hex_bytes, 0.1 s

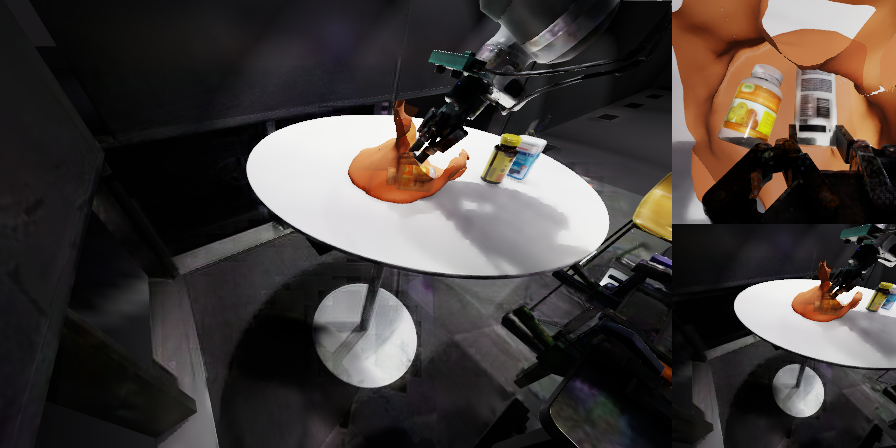R 199 202 524, -53 85 -4, -10 -2 99, 43. Camera 259, 2 62 78, 100 -4 0

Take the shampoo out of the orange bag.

7F9802809800800800F43
